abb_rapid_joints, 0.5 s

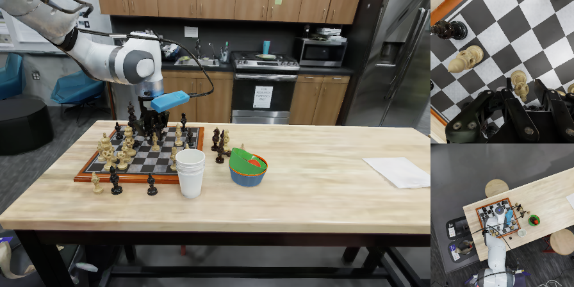R joints -10 17 0 -110 0 129 -78, 608 -109 61, -1 -1 -100, -92 39 0, 40. Camera -68 -456 467, 85 16 -49, 21 -98 3
MoveAbsJ [-10.3,17.4,0.2,-109.9,0.3,128.5,-77.8], vmax, fine, tool0;
g_MoveTo 40.1;

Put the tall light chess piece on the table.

MoveAbsJ [-11.1,14.9,0.1,-102.7,0.4,119.0,-79.3], vmax, fine, tool0;
